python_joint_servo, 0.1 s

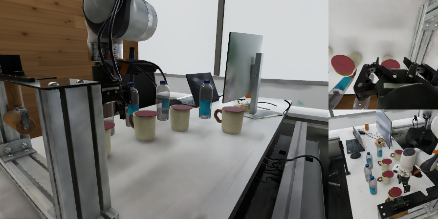R joints -1 25 10 -113 -7 139 14, 609 97 128, 0 0 -100, 1 100 0, 88. Camera 169 416 303, 59 -77 -25, -79 -61 0
arm.servo_j([-0.017, 0.429, 0.178, -1.975, -0.131, 2.423, 0.247])
arm.gripper.move(0.088)

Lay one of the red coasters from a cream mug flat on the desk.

arm.servo_j([-0.015, 0.434, 0.179, -1.964, -0.131, 2.418, 0.241])
